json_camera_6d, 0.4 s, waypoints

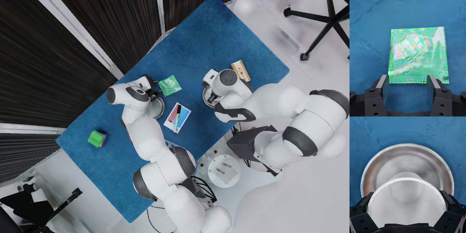R 211 -118 1453, 0 10 99, 63 -77 8, 72. L -90 -152 1482, 55 -19 81, 45 89 -10, 45. Camera 1496, 0 -10 -99
{"right": {"position": [0.211, -0.118, 1.453], "rotation": [-0.773, -0.631, 0.067, 0.635, -0.768, 0.080], "gripper": 0.072}, "left": {"position": [-0.090, -0.152, 1.482], "rotation": [0.700, -0.416, -0.580, 0.449, 0.888, -0.095], "gripper": 0.045}}

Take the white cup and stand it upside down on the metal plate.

{"right": {"position": [0.209, -0.119, 1.455], "rotation": [-0.754, -0.652, 0.072, 0.656, -0.751, 0.075], "gripper": 0.085}, "left": {"position": [-0.090, -0.152, 1.481], "rotation": [0.698, -0.417, -0.582, 0.451, 0.887, -0.095], "gripper": 0.045}}
